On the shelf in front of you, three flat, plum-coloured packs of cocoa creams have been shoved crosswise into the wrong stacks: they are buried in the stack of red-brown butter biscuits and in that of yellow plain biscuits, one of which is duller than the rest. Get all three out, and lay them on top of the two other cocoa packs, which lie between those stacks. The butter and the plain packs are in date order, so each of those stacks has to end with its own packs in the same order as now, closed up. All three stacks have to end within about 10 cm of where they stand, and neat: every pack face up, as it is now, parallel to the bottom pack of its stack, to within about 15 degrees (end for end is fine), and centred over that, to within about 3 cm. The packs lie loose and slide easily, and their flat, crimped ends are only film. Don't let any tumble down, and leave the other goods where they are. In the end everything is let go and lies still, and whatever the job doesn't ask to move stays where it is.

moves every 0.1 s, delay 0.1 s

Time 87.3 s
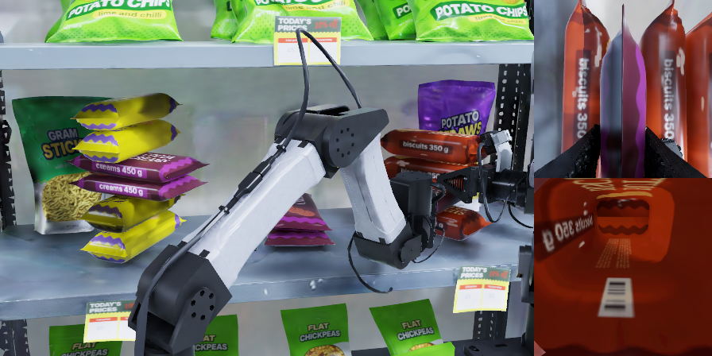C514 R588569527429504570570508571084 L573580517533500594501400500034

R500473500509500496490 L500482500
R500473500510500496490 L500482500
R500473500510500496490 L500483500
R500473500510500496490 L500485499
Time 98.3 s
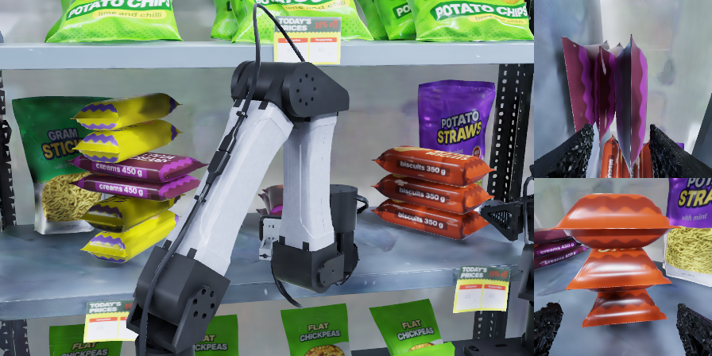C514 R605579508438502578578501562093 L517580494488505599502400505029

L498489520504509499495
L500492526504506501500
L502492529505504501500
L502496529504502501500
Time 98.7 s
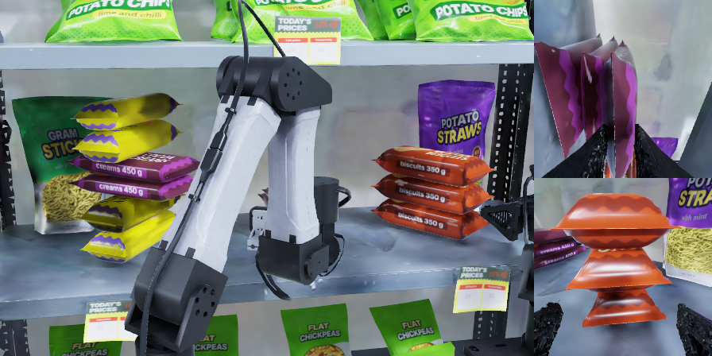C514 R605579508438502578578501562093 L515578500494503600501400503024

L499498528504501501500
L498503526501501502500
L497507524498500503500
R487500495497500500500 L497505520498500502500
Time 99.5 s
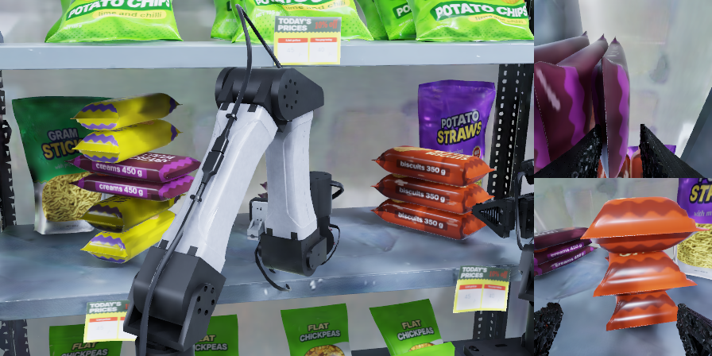C514 R596577502438507578578508562093 L514577510494498600501400499043

R464504486491500503500 L498495486
R463503486491500504500 L499493483
R460500485490499505500 L500491481499499502500
R458498488490498505500 L493486481498500504500
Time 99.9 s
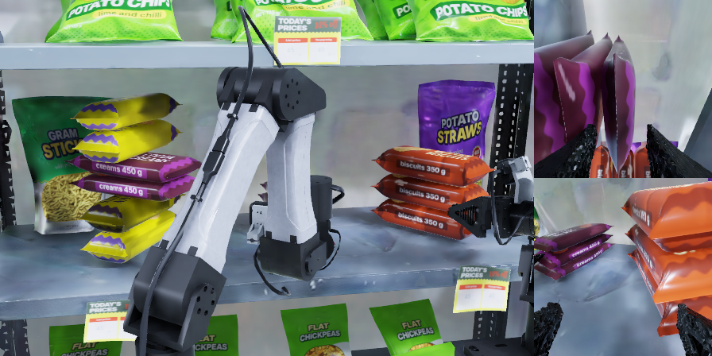C514 R583577497436511576577516562093 L515579506496501600503400501043

R458498491490498505500 L485481483498502506500
R457500493490498506500 L482481484497504508500
R457501495489498506500 L478485484497504510507
R458500497489498506500 L477488483496505512507
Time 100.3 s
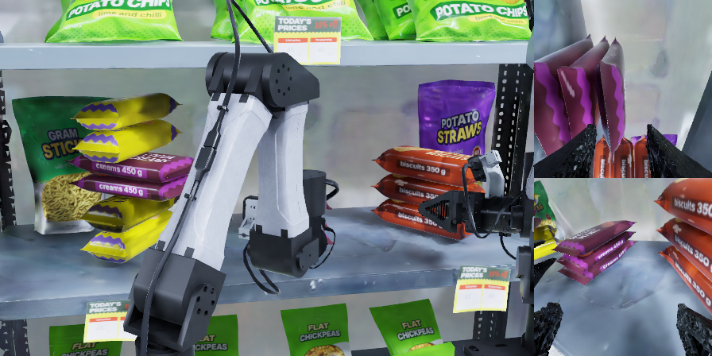C514 R569576493431515571572526564093 L510574500498502600508400502046

R458497498491498506500 L477489481496505512500
R473499499493499505500 L485491487498505509500
R473497502493500505500 L484491488498504510508
R470492506495499505500 L481493486498505511508
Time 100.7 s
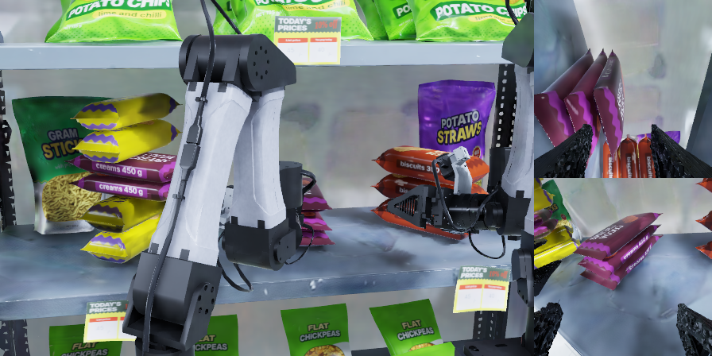C514 R558575492428517567568534564093 L504572495501504600517402504053

R461486509496498506500 L474489482498504512500
R467486510498498505500 L479488485499504510500
R468485512497499506500 L479490486499504511508
R465485509496499507500 L477494484499505512508
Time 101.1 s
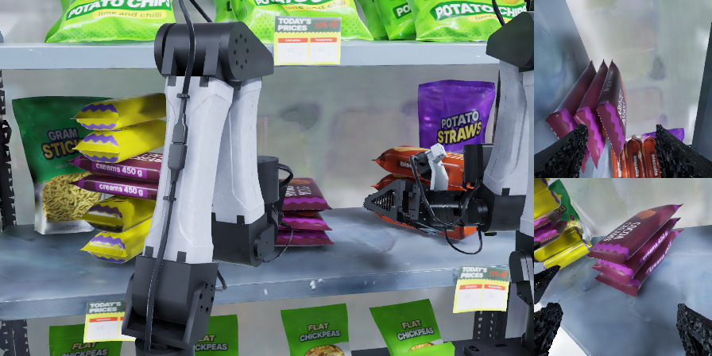C514 R546574492424518563564542565093 L495568490503504600526403503061

R457485506495497508500 L470495481498504514500
R466486506497498507500 L478495485499504512500
R467490508495499507500 L480492486500505512507
R464494508492500507500 L479495486499505513507
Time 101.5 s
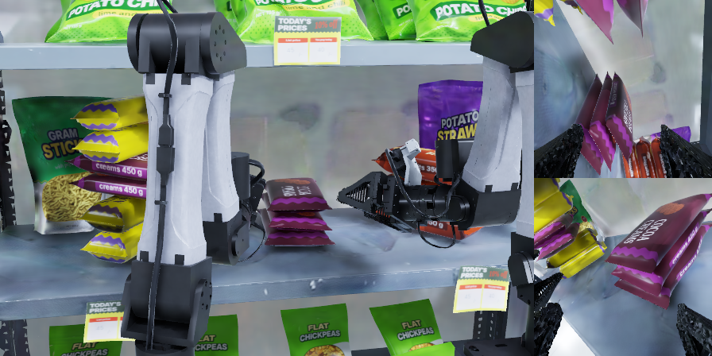C514 R535572492420517558558550565093 L486566486503505600536407503068

R455498507490498507500 L471495483499504515500
R464502506491499505500 L480496487499504512500
R466504507490500505500 L482497488499505512508
R464501506490500506500 L480498487499505513508
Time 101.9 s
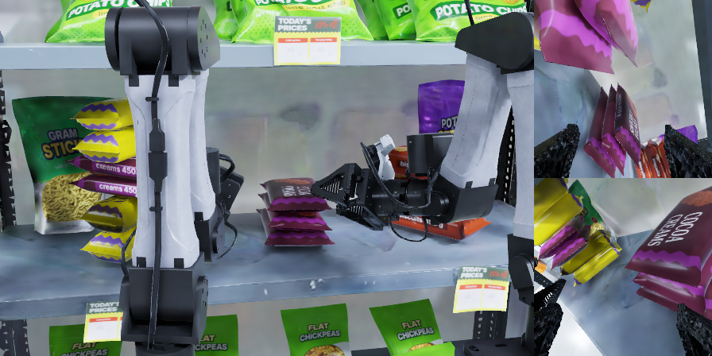C514 R523571491417517554552559562093 L476564482503504600547411502074

R455498506490499508500 L472496485499504515505
R462498505493499507500 L481496488499505512500
R464498505492500507500 L484491493501506513508
R462497505491500507500 L482489496501506515507
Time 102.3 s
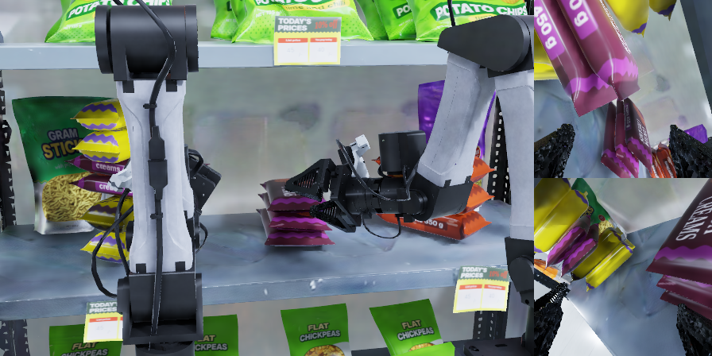C514 R511570491415516550547567557093 L466561479503502600557418500082

R454494504490499509500 L473484497503504517500
R461497503493499507500 L481482500504504514500
R463499503491500507500 L481480501504505515508
R461499503489500508500 L478481500503506517508
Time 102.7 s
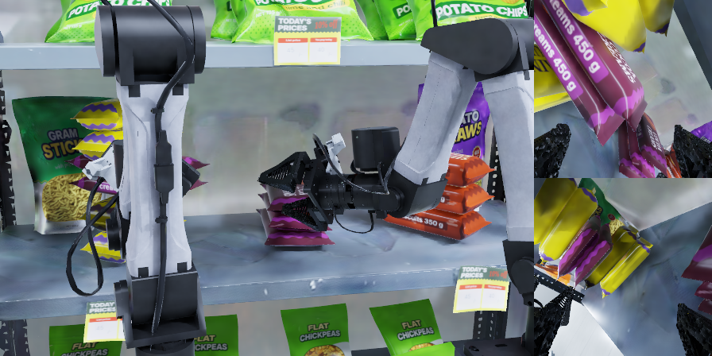C514 R500568490413514547540575552093 L457558478503500600567426498089

R458497503489500509500 L473481498503505518500
R454496501487499510500 L471484499502507520500
R454497501485500511500 L471490500500509521500
R466500503489501509500 L481495501499508515500
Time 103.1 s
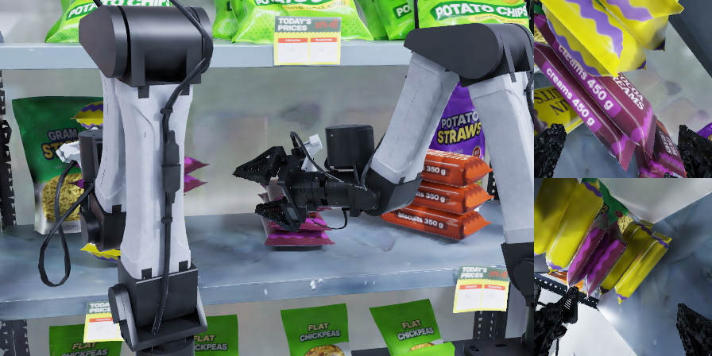C514 R487565490411512544532584543093 L444553477503497600580440495093

R468500502488501509500 L485497501498510516500
R469502503486502510500 L486496500498512517500
R466499504485502512500 L478492500500512521500
R465499501484501513500 L478492501501513521500
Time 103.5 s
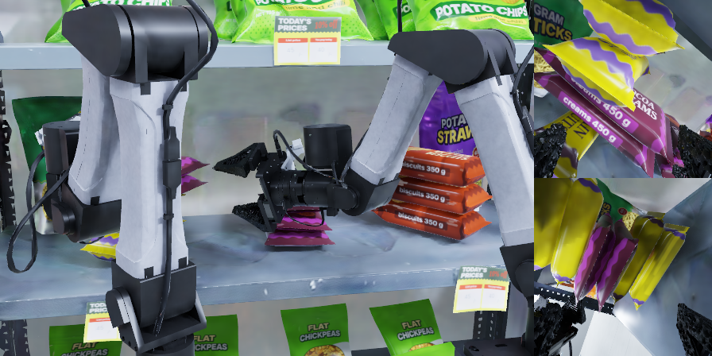C514 R479564490410509543524592531093 L436550478510497599589455489093

R471501502484502512500 L486496501501515521500
R475501503484502512500 L490498501501516520500
R479497506486502513500 L492498502501516520500
R483495507489502513500 L494499502501515518500
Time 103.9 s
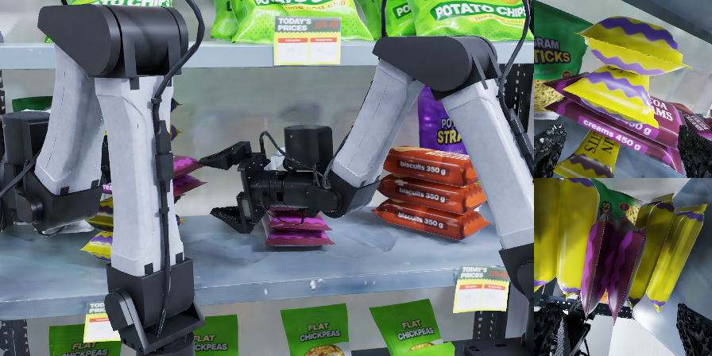C514 R472564490410507544515598514093 L430548478523497597594477477093

R487495507493502511500 L497500501500512512500
R489498505494502510500 L498503500500511509500
R490500504494502509500 L496504501500510508500
R490500503495502508500 L494504501500508507500
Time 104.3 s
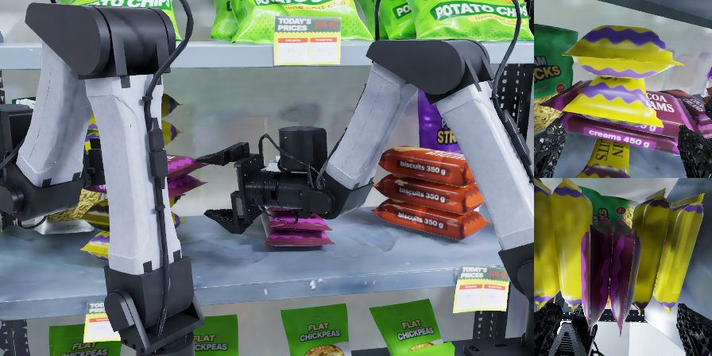C514 R471565492411507546509600503093 L429547479535498594593492465093

R491499502497501507500 L494501502500506506500
R490496501498500507500 L495499502500505505500
R490496501500500506500 L495500503499504502500
R490496501502500506500 L495502502498502500500
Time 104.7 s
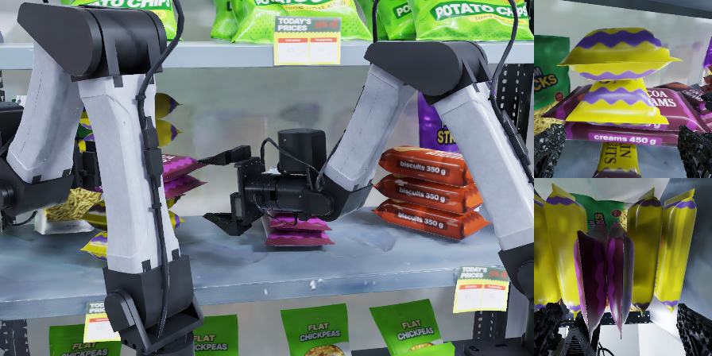C514 R471565492412507546506600496093 L428546480540498592592502460093

R490496501503500505500 L496504500497501497500
R490496501504500505500 L496503500497500496500
R490495500504499504500 L496503500497500496500
R492495500504499504500 L496503500497500496500
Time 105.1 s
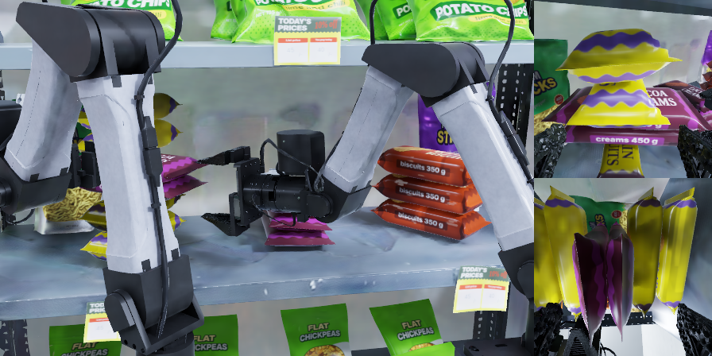C514 R470566492412506547504600496093 L428546480541499591591503460093

R496495500503500503500 L496503500497500496500
R498495500502500502500 L497502500497500497500
R499497500 L499502500498500498500
hold
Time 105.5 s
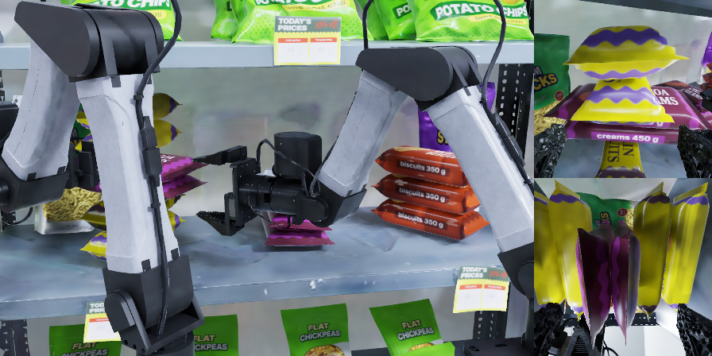C514 R469564492411502546502600499093 L427547480540500591591499460093

hold
hold
hold
L501498500
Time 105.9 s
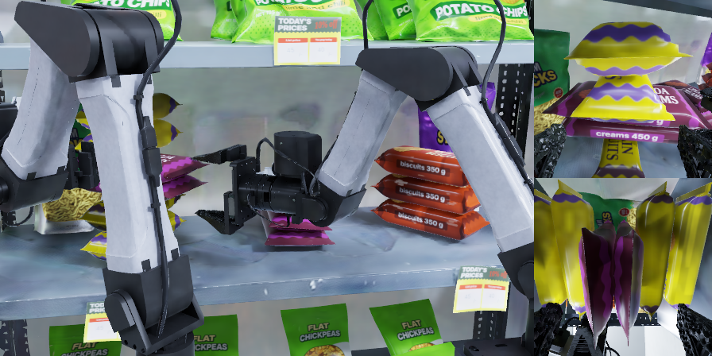C514 R469564492411502546501600499093 L427547480540500591591498460093

L500498500
hold
L500498500
hold
hold
L501498500
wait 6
R497504499499498498500 L501497508500498500500
R493507498498496497500 L501495517500497500500
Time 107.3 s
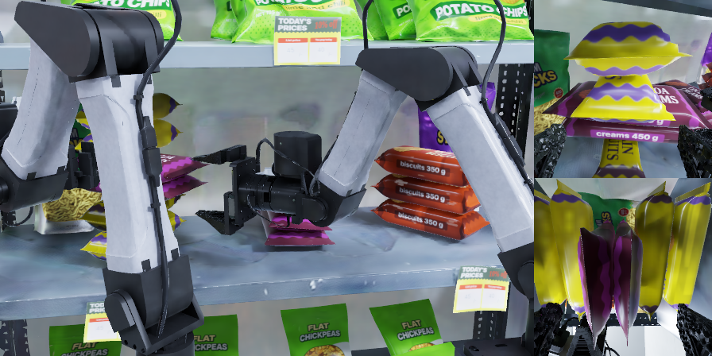C514 R469564492411502546502600498093 L427547480540500591591499460093

R490506500499496498500 L503497524500496500500
R489507502499497498500 L503501529499495499500
R490507503499498498500 L503504530500494499500
R490506505500500499500 L501505531501494500500
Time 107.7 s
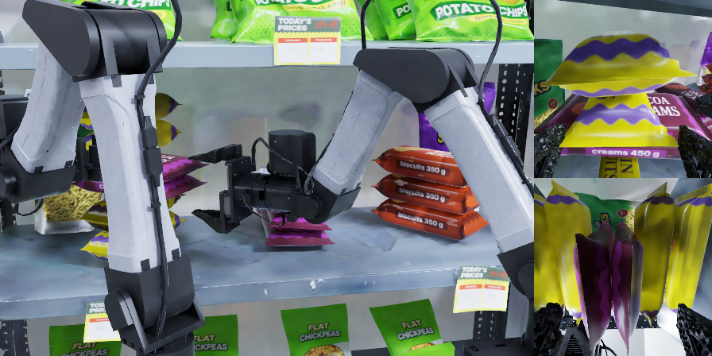C514 R467564494411503546503600498093 L431545486542499591591502458093

R491501504 L502509532500495499500
R492500503 L501508530500495499500
R495499501501500500500 L501507526501495500500
R496499502 L500507522500496499500
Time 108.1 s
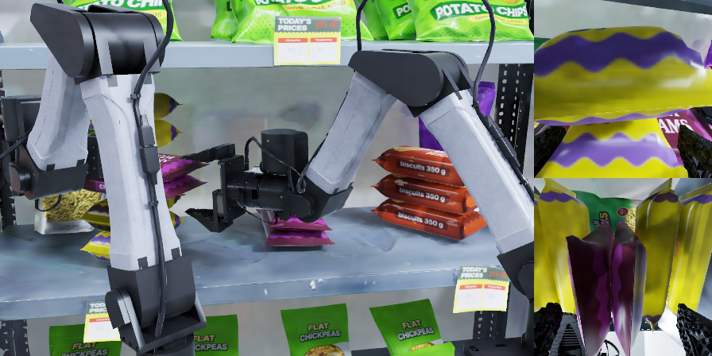C514 R464563495411503546502600498093 L435546494542500591591501458093

R498499502501500500500 L499509518499497498500
R498500502 L498509515498498497500
R499501501 L496509511498497497500
R499502501 L495511509497497497500
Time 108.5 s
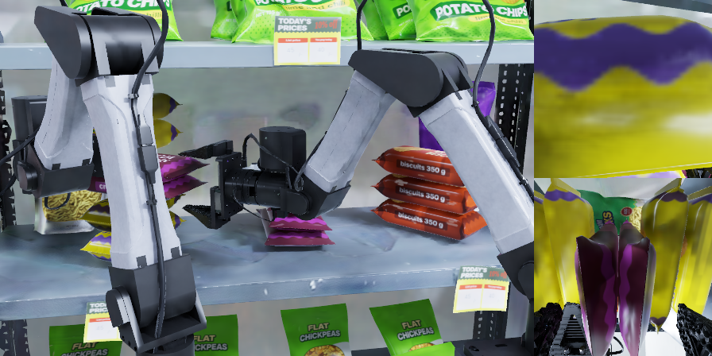C514 R463562496411502546501600499093 L436547498543500590590502457093

R500503501 L495508507498497497500
R500503501 L496505506498497498500
R500502501 L497502506499497498500
R500502501 L497501505499497498500
R500502500 L497501505499497498500
L497501505499497498500
L497501505499497498500
L497501505499497498500
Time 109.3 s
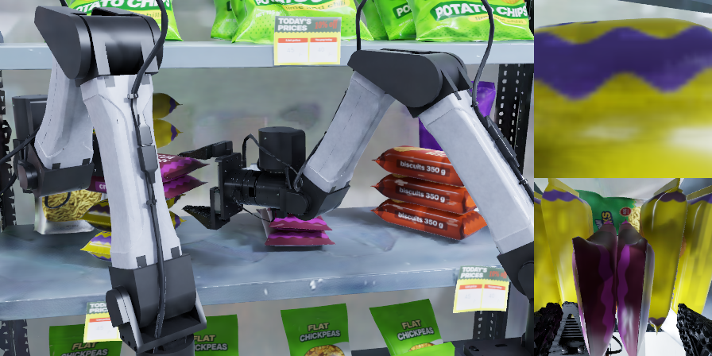C514 R463563496411502546502600499093 L436547498543500590590501457093

L497501505499497498500
L497502503499498499500
L498502502
L498503501
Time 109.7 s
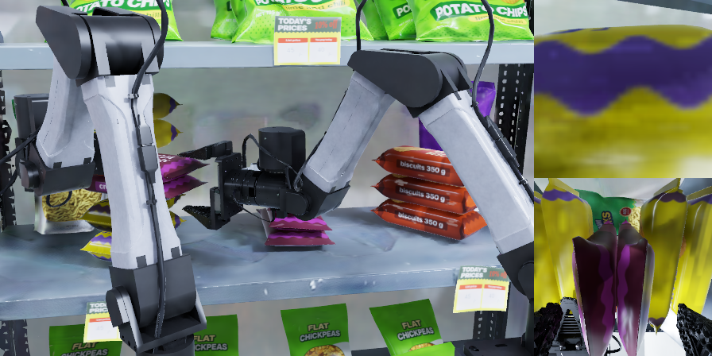C514 R463563496411502546502600499093 L435546499541500591591501459093

L499503500
L500503500
L500503500
L500503500
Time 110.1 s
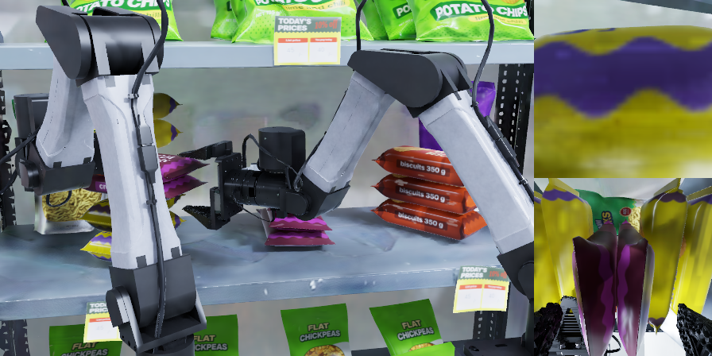C514 R463563496411502546502600499093 L435546499541500591591500459093

L500502500
L500502500
L500502500
hold
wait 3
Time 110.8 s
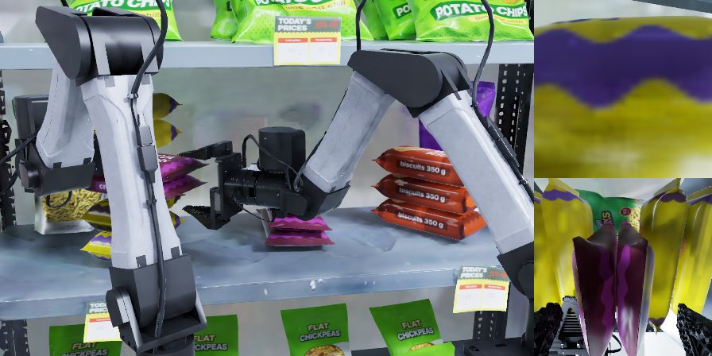C514 R463563496411502546502600499093 L435547499541500591591500459093

hold
R498499501 L501500500500500500460
R496497502501500501500 L500500500500500500460
R493498503 L500500500500500500460
R490497505 L500500500500499500460
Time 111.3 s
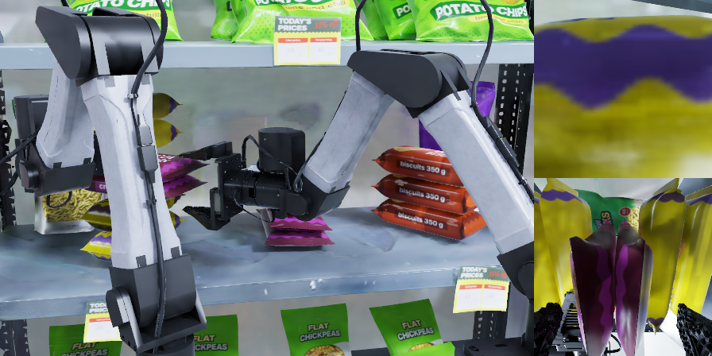C514 R462564496411503546502600499093 L435547499541500591591500459072

R487496505 L500500500500500500460
R485496506500500500500 L500500500500499500460
R484498507 L500495500
R483500507 L500491500501500501490
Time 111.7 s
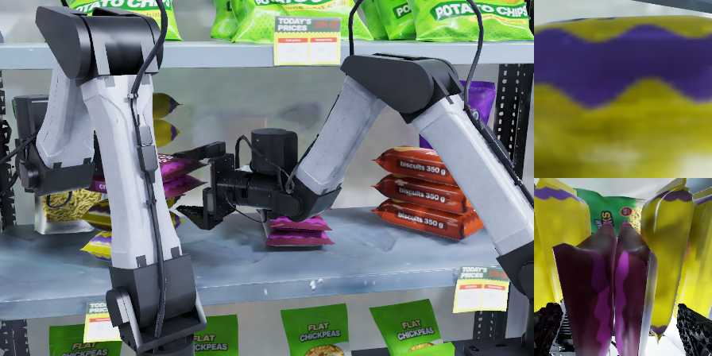C514 R458563498411501545501600500093 L435547499541500591591500459072

R485501507 L500486500
R488502506 L500482500
R490500505 L500480499
R493499503 L501479498
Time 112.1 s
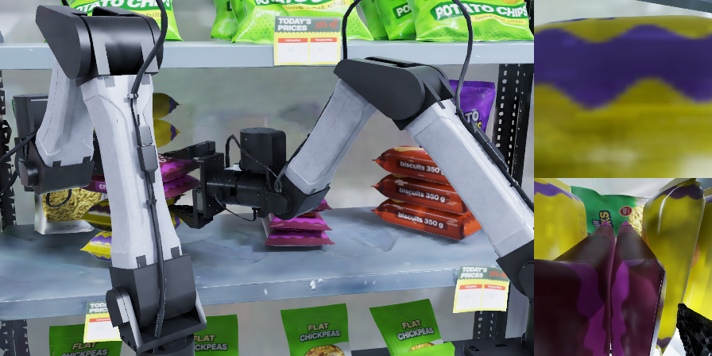C514 R455564500411502546502600499093 L435547500541501591591499459072

R493498503500500500500 L501477498
R493498502 L502474498503499501490
R493498503 L502472498503499502490
R494497502501500501500 L501473497504499502490
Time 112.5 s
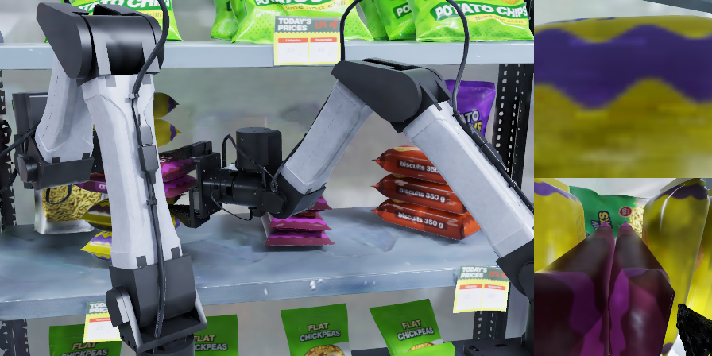C514 R453564501411502546502600499093 L435546500541502591591497459072

R495496502 L501474497504500502490
R496497501501500500460 L501474497505500503490
R497497501500500500460 L502474497505500503490
R498501500499500499460 L503474498505500503490
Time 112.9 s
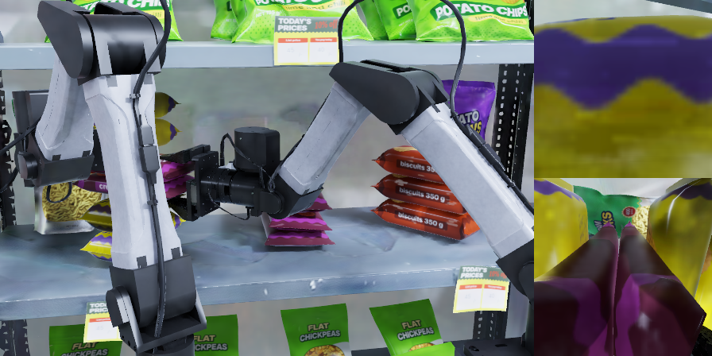C514 R453562501411499545500600501069 L435546500541503591591496460072

R498505500499500498460 L503474497505500503490
R498505500499500498460 L502475497506500504490
R498505500499500498460 L501476498507500504490
R498505500 L501477499508501505490
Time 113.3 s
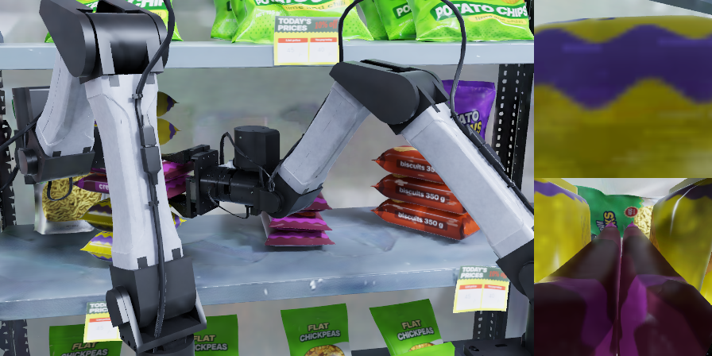C514 R453562501411499545500600501069 L435545500540504592592492461072

R498505500 L502478499508501506490
R498504500 L501479499508501507490
R498504500 L501482500508501507490
R499504500 L500486501507501506490
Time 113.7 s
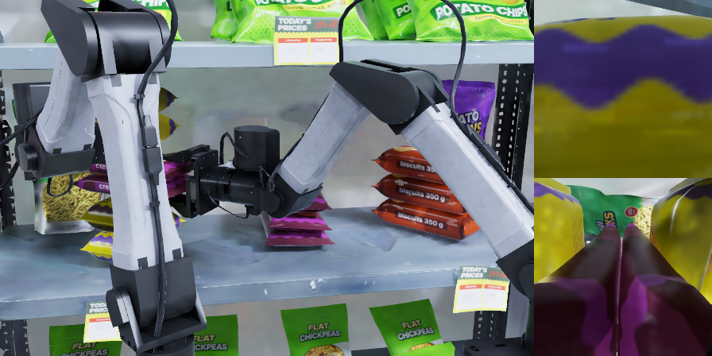C514 R452562501411500545500600501069 L435542499539503592592494461072

R499505500 L501491501505501505490
R500505499 L501495500503501503490
R500504499 L501498500
R500505499
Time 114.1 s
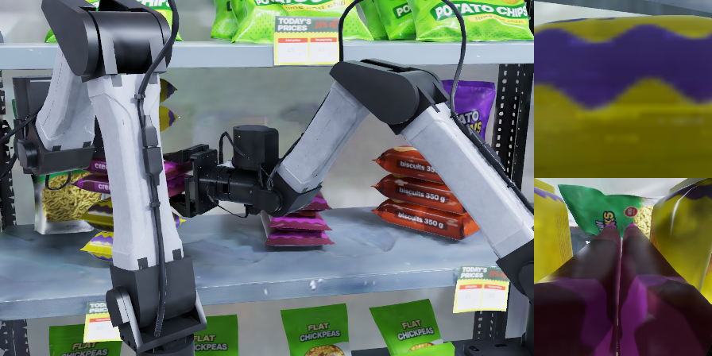C514 R452562501411500546500600501069 L435540500539500592592499461072

R500504499
R500504499
R500504499
R500504500
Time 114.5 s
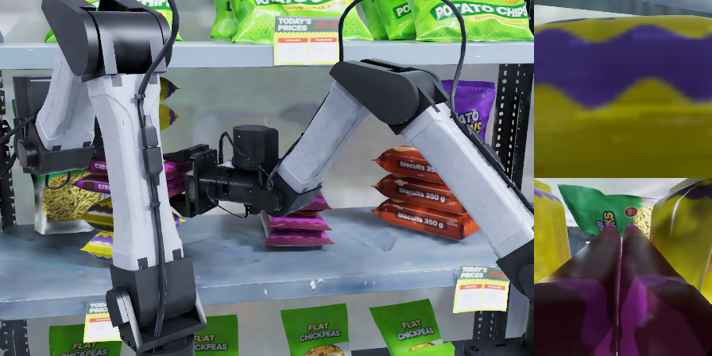C514 R452562501411500546500600501069 L435539499540500592592500460072

R500504499
R500504499
R500504499
R500504500
R500504500
R500504500
R500504500
R500503500
R500503500
R500502500
R500503500
R500503500
R501477499504500506490
R501451499510500513490
R501450499510500513490
R501448499511500514490
R501448499511500514490
R501448499511500514490
R501448499511500514490
R501448499511500514490
R501449499510500514490
R501449499510500514490
R502450499510500514490
R502451499510500514490
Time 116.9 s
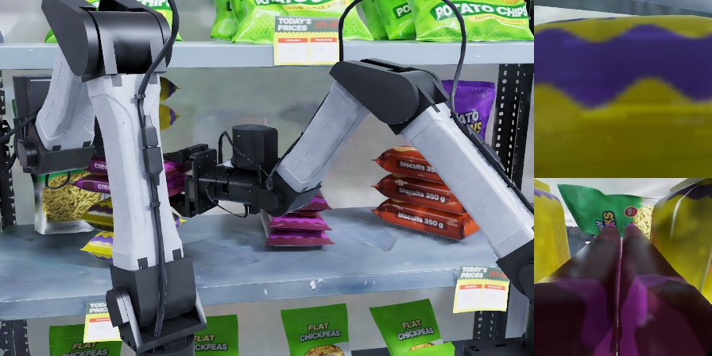C514 R452562501411500546501600501069 L435539499540500592592500460072

R503451499510500514490
R502452499510500513490
R503453499510500513490
R503453498510500513490
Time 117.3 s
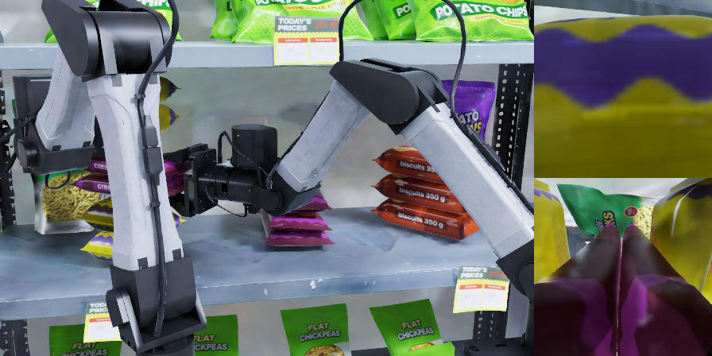C514 R452562501411500546501600501069 L435539499540500592592500460072

R503454498510500513490
R503454498510500513490
R503455498510500513490
R503455498510500513490
R503462498508500511490
R503467499507500510490
R502472499506500509490
R502474499506500508490
R502473499506500508490
R502473499506500508490
R502473499506500508490
R502473499506500508490
R502473499506500509490
R502474499506500508490
R502474499506500508490
R502474499506500508490
R502477499505500507490
R502480499503500505490
R502484499502500503490
R502487499501500501490
R502487499
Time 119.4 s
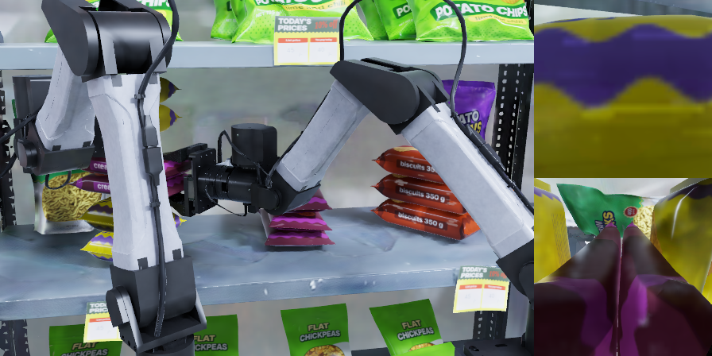C514 R452561501411501546502600500069 L435540499540500592592499460072

R501487499
R501488499502500503490
R501488499502500503490
R501488499502500503490
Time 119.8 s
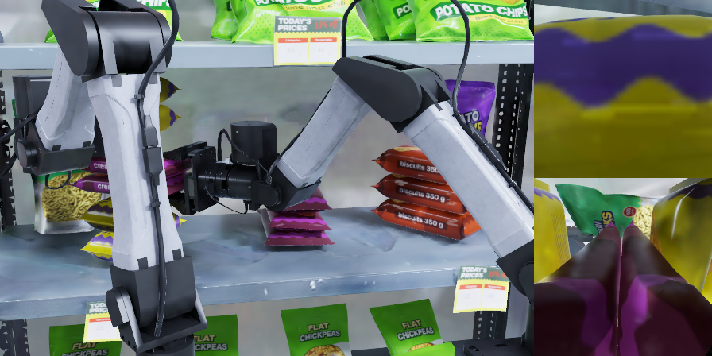C514 R452561501411503546503600499069 L435540499540500592592499460072

R501488499502500503490
R501488499502500503490
R501489499502500504490
R501489499502500504490
R501489500503500504490
